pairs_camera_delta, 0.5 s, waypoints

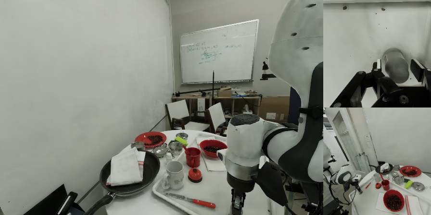R 263 358 451, 8 96 26, -57 26 -78, 52. Camera 527, -7 -97 -25

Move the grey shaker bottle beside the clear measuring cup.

position x=+0 y=-2 z=-1 rotation rx=+0.1 ry=+0.0 rz=+0.1 grip=-52
